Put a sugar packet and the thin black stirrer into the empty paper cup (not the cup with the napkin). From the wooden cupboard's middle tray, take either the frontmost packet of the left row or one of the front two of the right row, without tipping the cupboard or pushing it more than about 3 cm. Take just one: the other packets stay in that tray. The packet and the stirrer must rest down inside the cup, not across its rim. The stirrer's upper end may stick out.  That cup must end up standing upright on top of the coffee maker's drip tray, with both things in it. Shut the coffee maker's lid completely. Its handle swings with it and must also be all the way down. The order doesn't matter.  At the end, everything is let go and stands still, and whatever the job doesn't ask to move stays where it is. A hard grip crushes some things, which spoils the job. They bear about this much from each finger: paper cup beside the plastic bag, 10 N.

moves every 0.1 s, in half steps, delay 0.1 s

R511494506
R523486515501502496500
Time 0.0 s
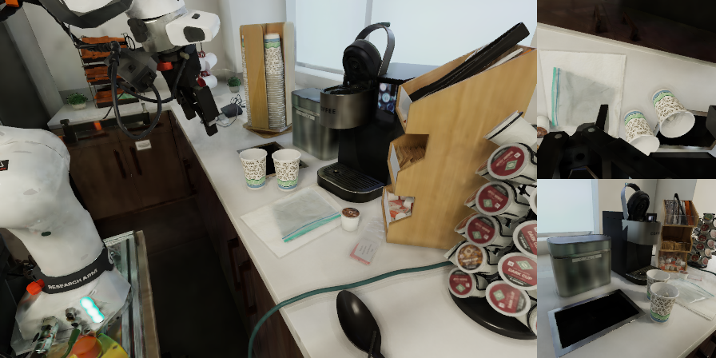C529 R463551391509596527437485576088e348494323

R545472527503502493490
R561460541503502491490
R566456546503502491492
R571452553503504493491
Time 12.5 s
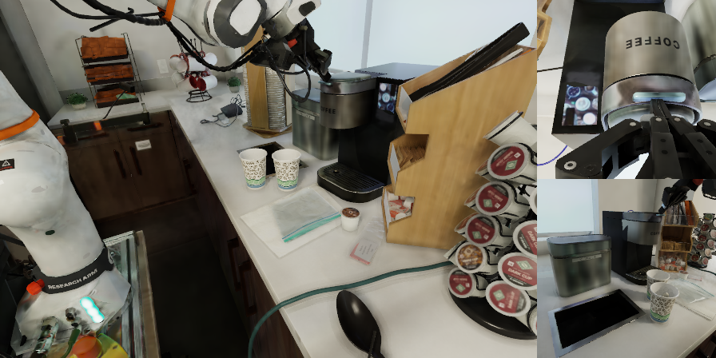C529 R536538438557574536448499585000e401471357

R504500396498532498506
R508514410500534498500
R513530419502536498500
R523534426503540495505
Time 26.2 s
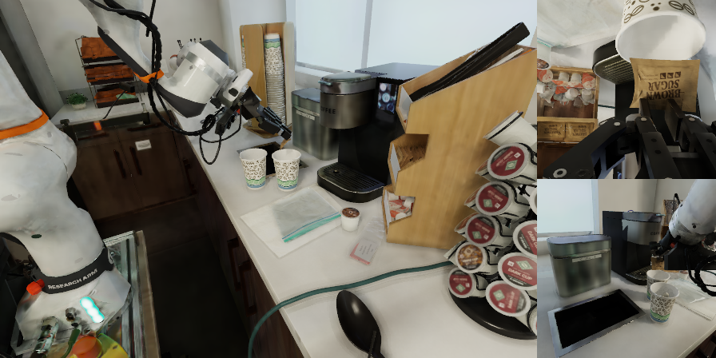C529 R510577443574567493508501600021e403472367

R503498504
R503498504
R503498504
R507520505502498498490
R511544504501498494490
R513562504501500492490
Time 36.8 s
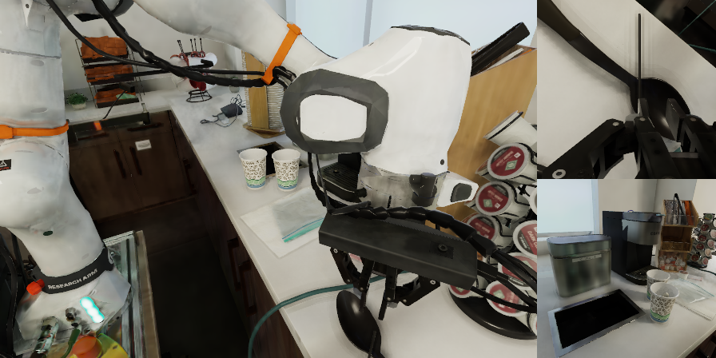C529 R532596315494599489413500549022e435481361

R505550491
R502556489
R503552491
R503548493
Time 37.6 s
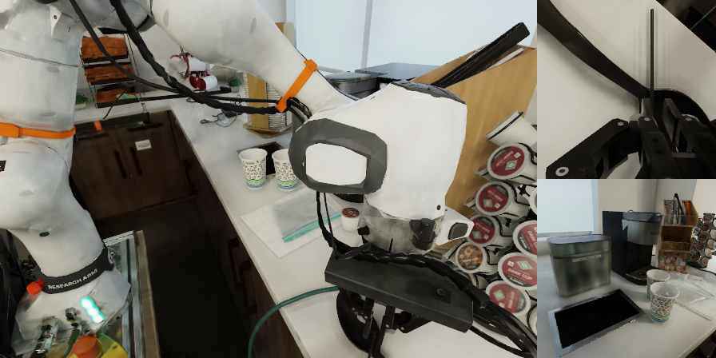C529 R533609313494599489412500548016e442486363

R500520500
R498516500
R498516500
R498516500
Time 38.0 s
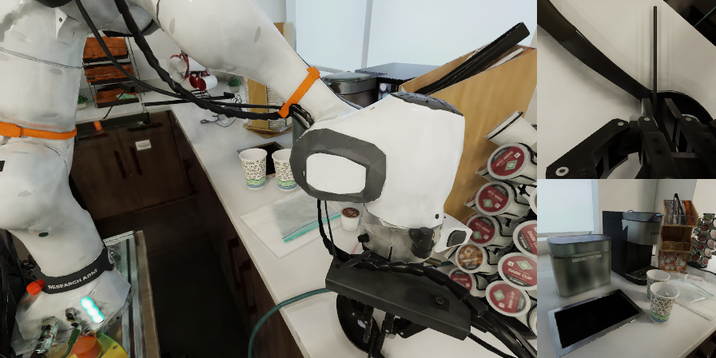C529 R534612313494599489412500548016e444488363

R498518500
R496514501
R496508501
R496504503
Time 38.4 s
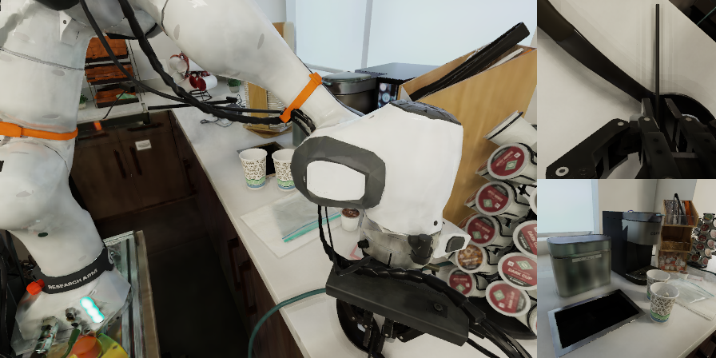C529 R534614313494599489412500548016e445488364

hold
R496500503502500500484
R496500503502500500484
R496500501502500500486
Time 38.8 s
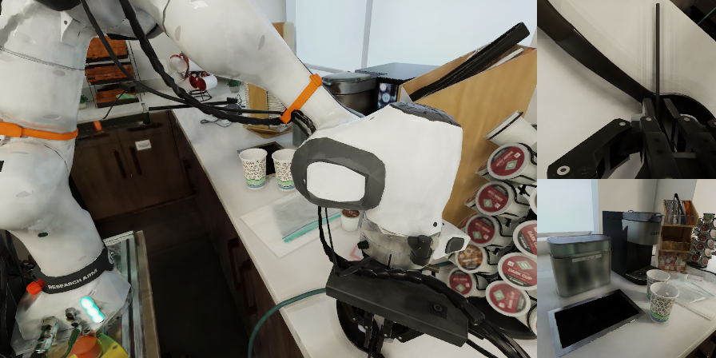C529 R534614313494599489412500548009e445489364

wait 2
R496500503
R496500503
R496500503
R496500503
R496500503
R496498503
R498498502
R498498502
hold
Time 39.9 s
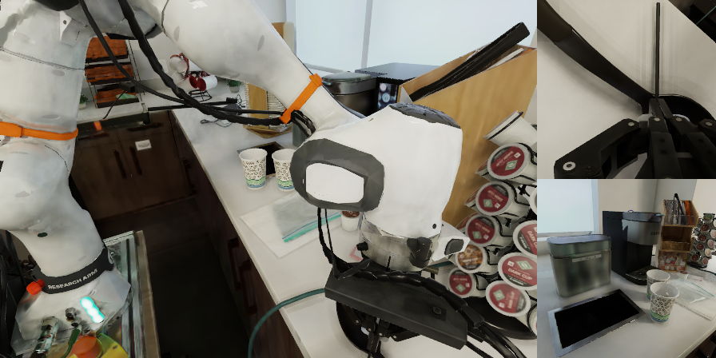C529 R533614313494599489412499548002e445488363

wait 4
R502488500
R502478500
R497448507
R492422511
R477392532
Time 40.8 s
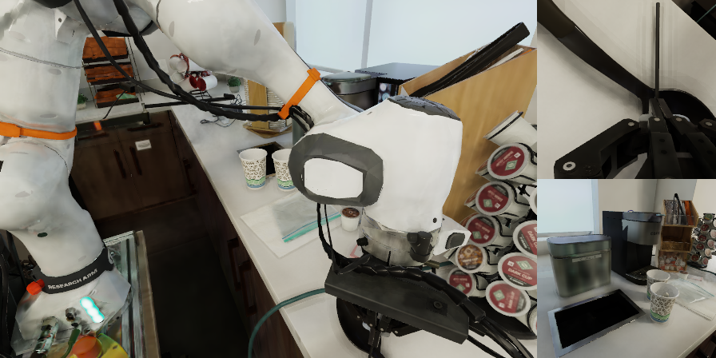C529 R534611314495599490412500548002e442487362

R464372552
R455364572
R447366584502504502498
R444382596508500501498
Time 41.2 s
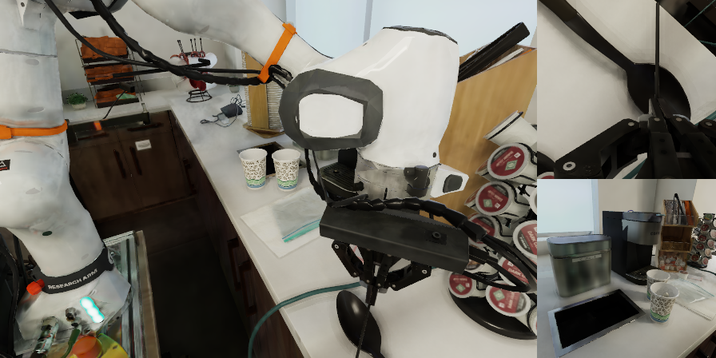C529 R533594321496599490411501546002e431480359

R442396605516498497498
R445424602520496497498
R453448597522496497498
R458464592522494497498
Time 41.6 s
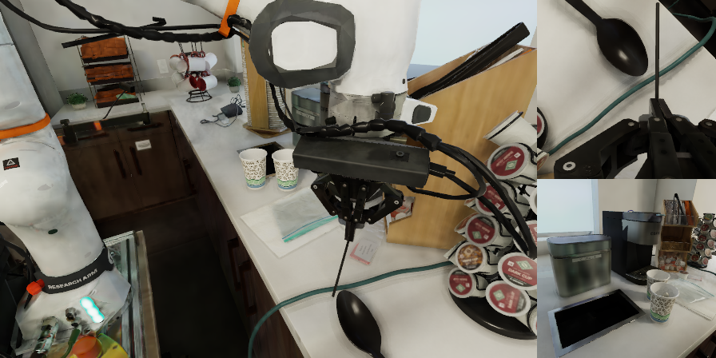C529 R527579337499600500409499543002e416474351

R468480564514498500498
R470484568516498499498
R474486575520498499498
R475484587524496496498
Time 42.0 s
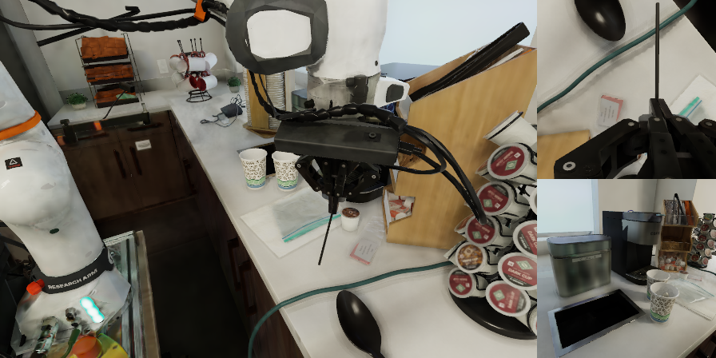C529 R523574349502600510408498538002e408472346

R482488568518496497498
R484486567517494495498
R483486574521492495498
R483484586525490492498
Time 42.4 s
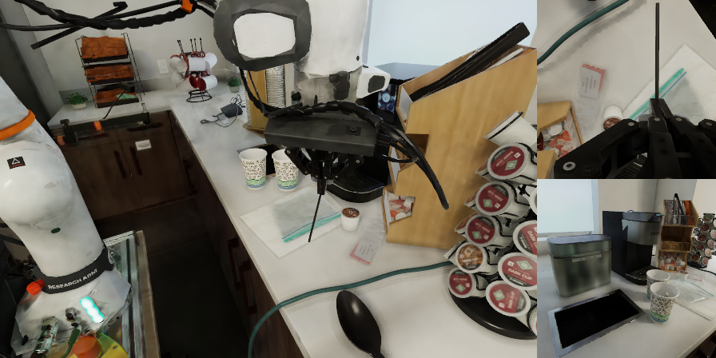C529 R520572360503598520406496535002e403472343

R486488565519494495498
R486488567519492495498
R485486573521492495498
R485484585525490492498
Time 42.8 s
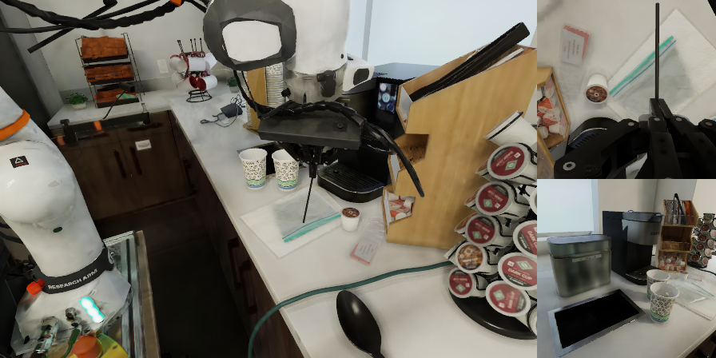C529 R518569372505595531405495530002e400472340

R488490565517494493498
R486490567519492495498
R485488573521492495498
R485484585525490492498
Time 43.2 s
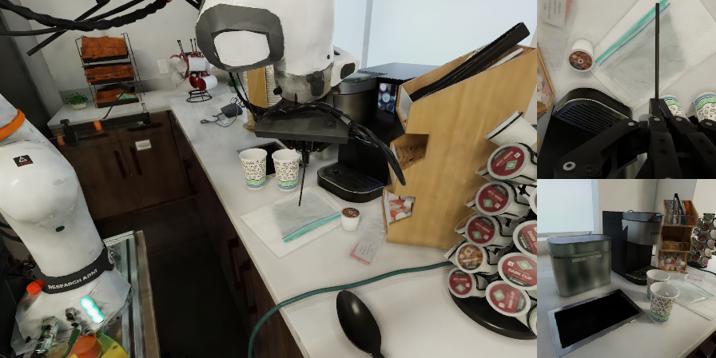C529 R515567383507591542403496525002e398473337

R490490564517492495498
R488490567519492495498
R489488571521492495498
R487486583525490494498
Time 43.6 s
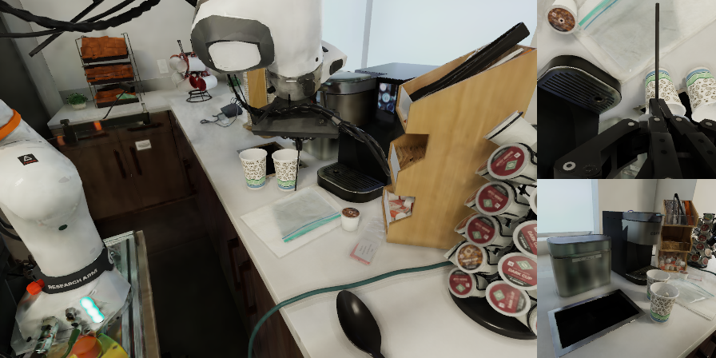C529 R513564395508585552402497520002e397473335

R492490562519492495498
R492492564519492495498
R491494570519492495498
R489492583523492494498
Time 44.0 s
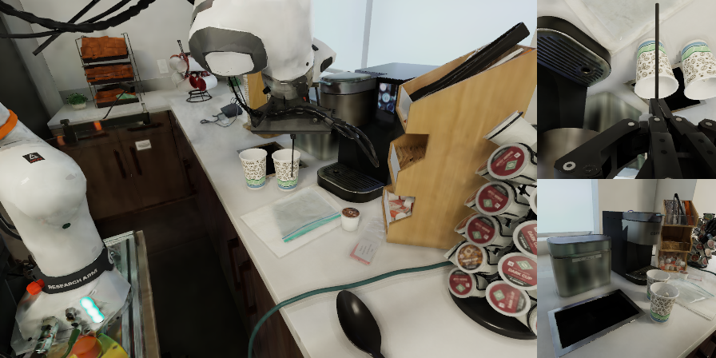C529 R511562406508579561401498515002e397474333

R492496564518494497498
R492500566516494497498
R493500570516492497498
R493500584520492497498
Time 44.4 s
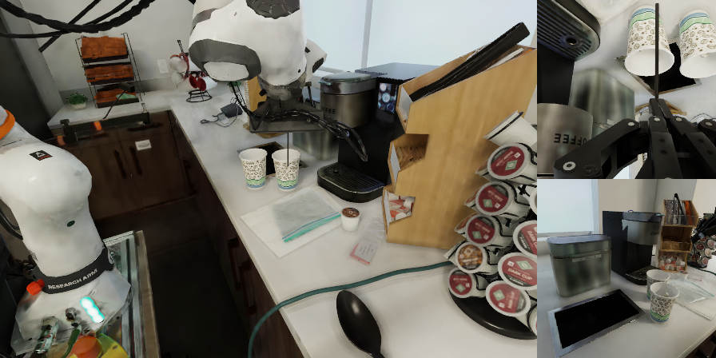C529 R508560418507572569401499511002e399474332

R496502565514494500498
R499506567512494500498
R501510571512494500498
R502512579514492498498
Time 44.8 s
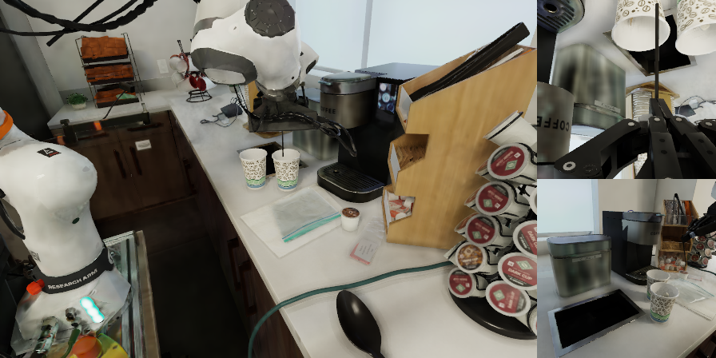C529 R505559429505565576400499507002e402474332

R506514566510494498498
R509514559506496497498
R514508552506496497498
R518504548506496497498
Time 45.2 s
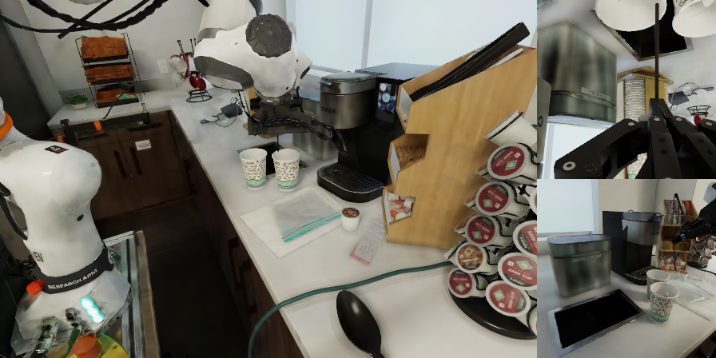C529 R502560439502559581400499504002e406474334

R521504543
R522504537502498498498
R521504531
R521504529502498498498
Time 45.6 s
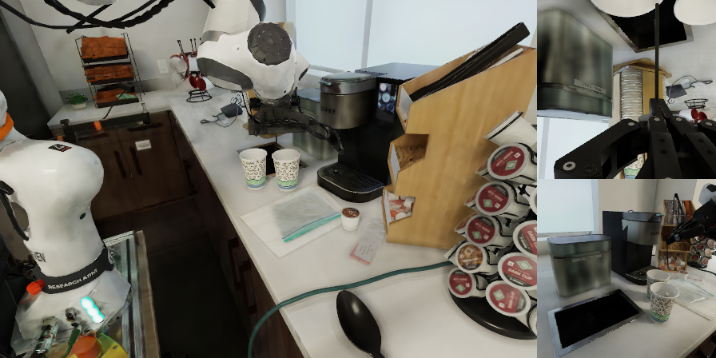C529 R501560445501556583400499502002e408474337

R521504527
R520504525
R520504525500498498498
R522502521
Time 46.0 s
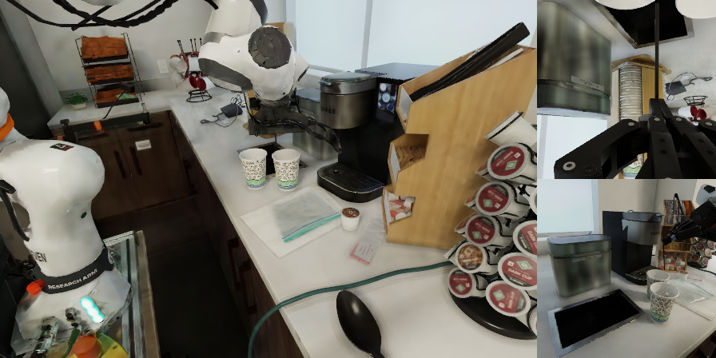C529 R500560448501554584400499502002e409474339

R523502515
R522502511
R522502509
R522502509
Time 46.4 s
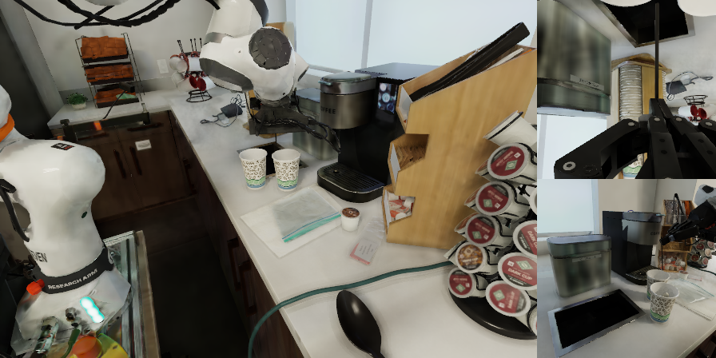C529 R501560449501554584400499501002e410474340

R520502509
R518502509
R509502507
R505502505
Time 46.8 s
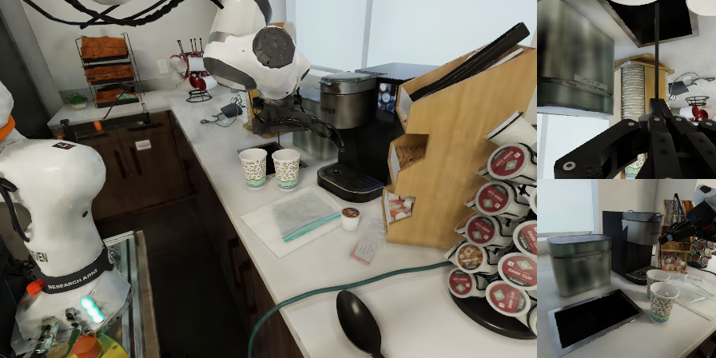C529 R503560450501554584400500501002e411473342

hold
hold
R497498496
R497498496
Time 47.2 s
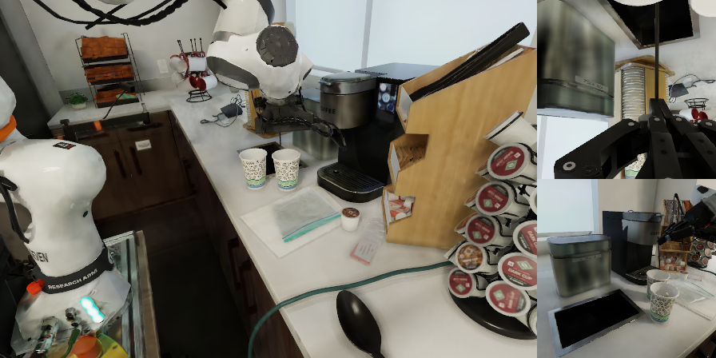C529 R504561450501555583400500501002e411473344

R497496496
R496496499
R496496499
R496496499
R496496499
R496498499
R496500499
R496502499
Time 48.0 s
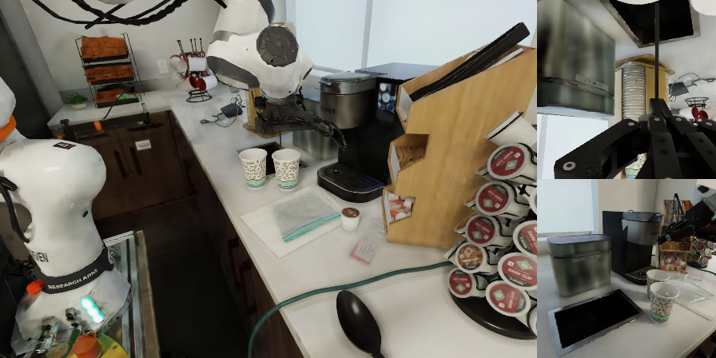C529 R504560450501555584400500501002e411473343

R496502499
R496504499
hold
hold
hold
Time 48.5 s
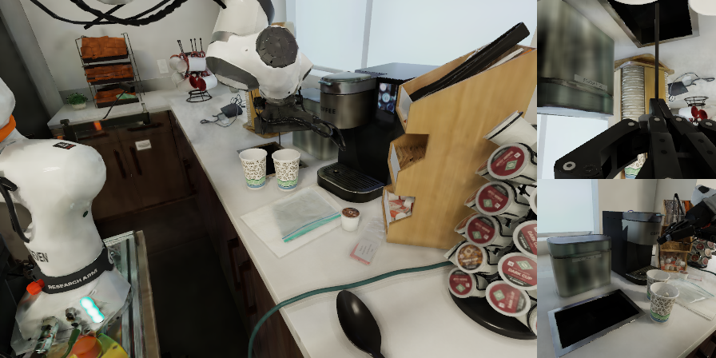C529 R503560450500555584400499501002e411473343

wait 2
R502528500
R502556500
R504584497
R506602497
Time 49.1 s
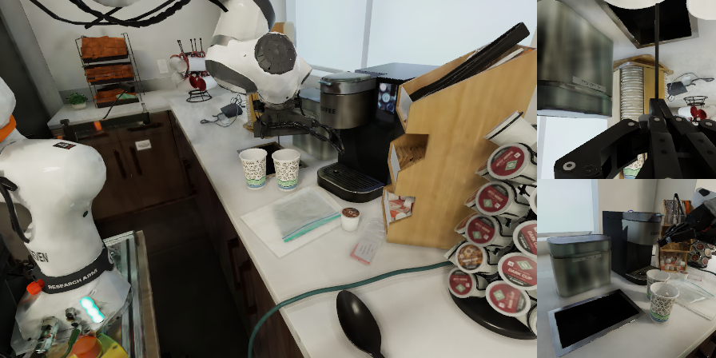C529 R502563450500553585400499501002e412473345

R510604496
R512596498
R516582499
R516556501
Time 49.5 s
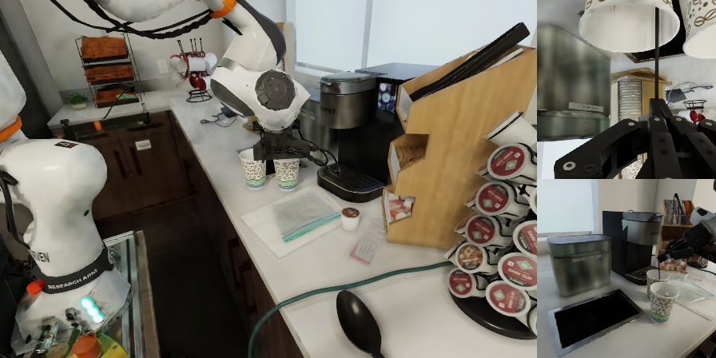C529 R501577449500553585400498501002e414473354

R518544501
R518534501
R520530501
R520528499
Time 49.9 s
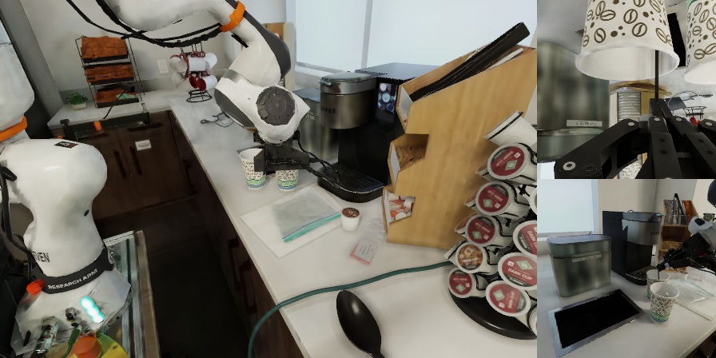C529 R501584448499554584400498500002e415474363

R520522499
R520520499
R522518498
R522518497
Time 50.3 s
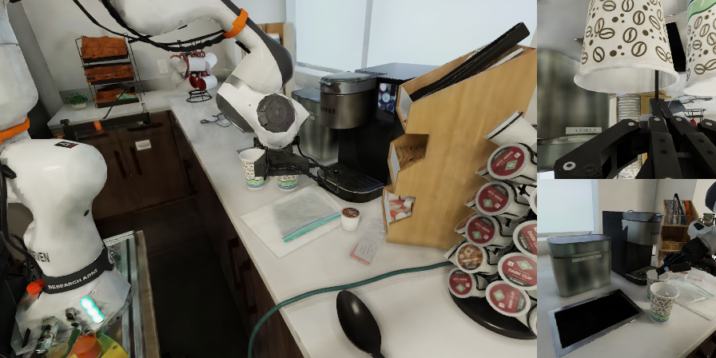C529 R500587448499554584400498500002e415474367

R522520497
R520516499
R520512499
R520506501
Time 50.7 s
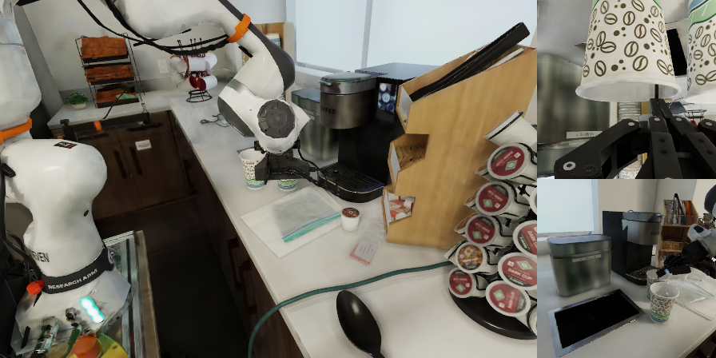C529 R501589448500554584400499500002e416475369

R520502501499500496514
R519500503500500498513
R518500501500500498511
R516502501
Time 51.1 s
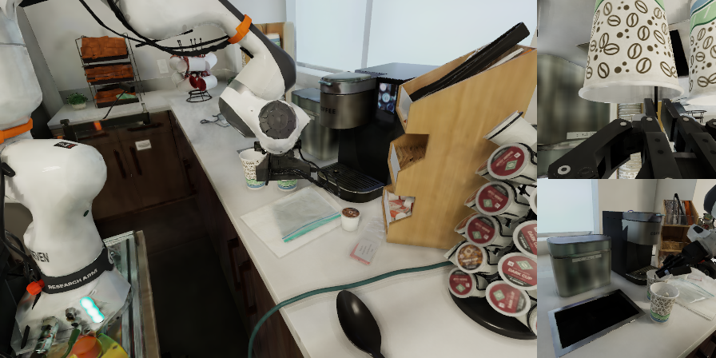C529 R501589448500554584400499500014e416475371

R512504500
R506504501
hold
hold
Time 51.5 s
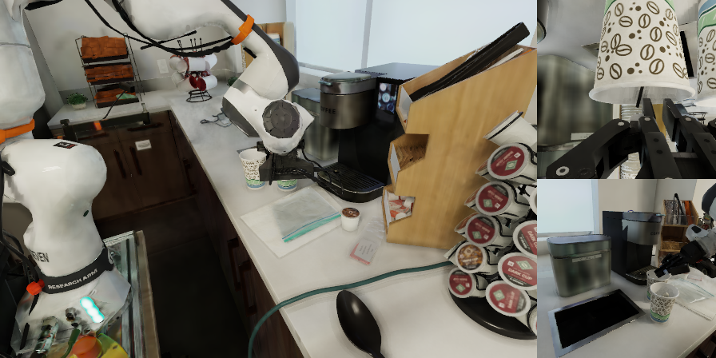C529 R503590448500555584400500500015e416476373

hold
R498496498
R498496498
R498496500
R496496501
R496498501
R496498501
R496498501
R496498501
R496498501
R496498501
hold
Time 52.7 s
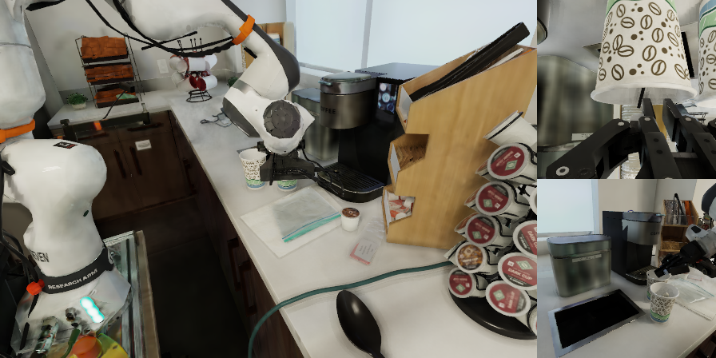C529 R504590448500555584400500500015e416476374

hold
R496502499
R496502499
hold
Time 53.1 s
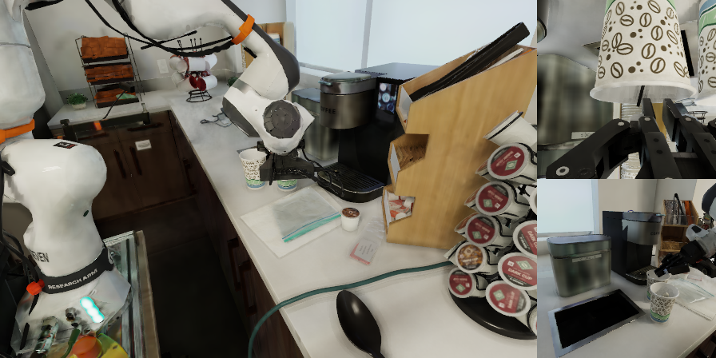C529 R503590448500554584400500500015e416476373

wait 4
R501492496
R503482491
R506470473500502500519
R507462454502502500519
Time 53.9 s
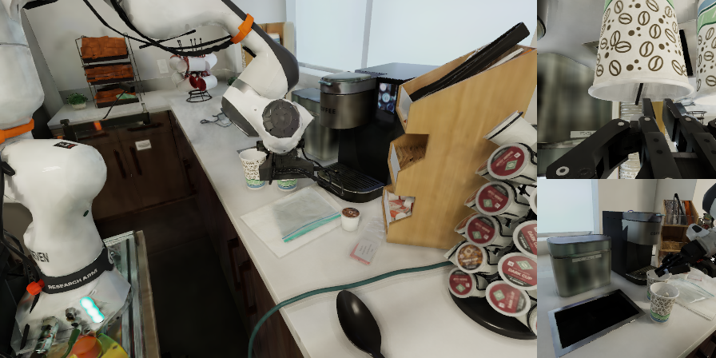C529 R503589447500554584400500500016e416475371

R510468434505502503540
R511476419507504505531
R514494413509504505540
R510506413509502505537
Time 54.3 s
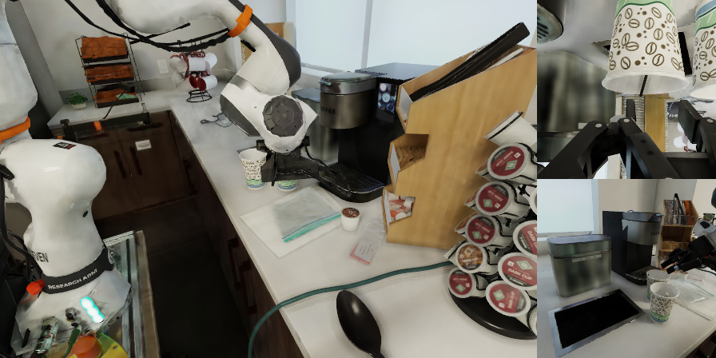C529 R505585439501553585400502501049e416474363

R508530436507498503535
R506548459504498501526
R506560477500498502517
R509554491496498503508
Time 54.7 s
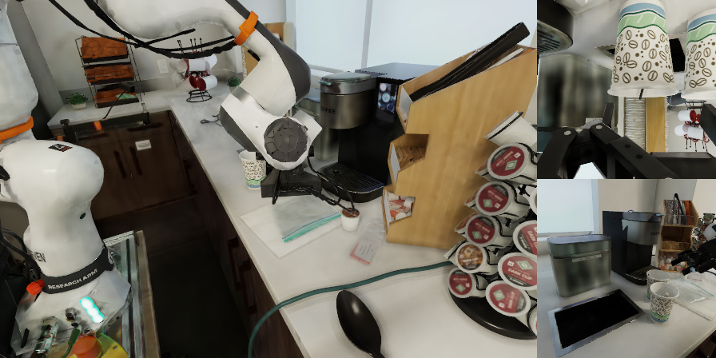C529 R505587429501548588400501501084e417474363

R512552496
R514544502
R518538501
R520534501
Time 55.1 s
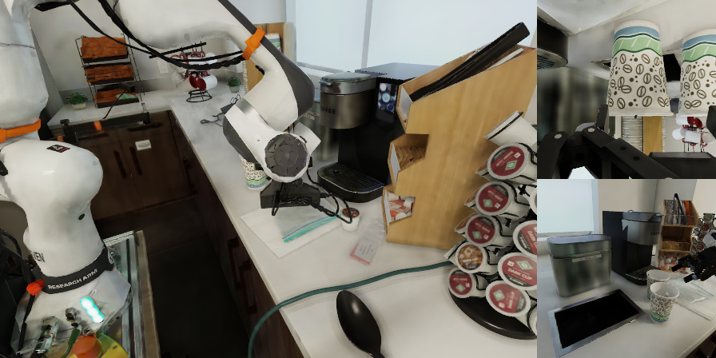C529 R504594429500549587400500500088e420476371

R520530499
R520528499
R518528501
R518526501
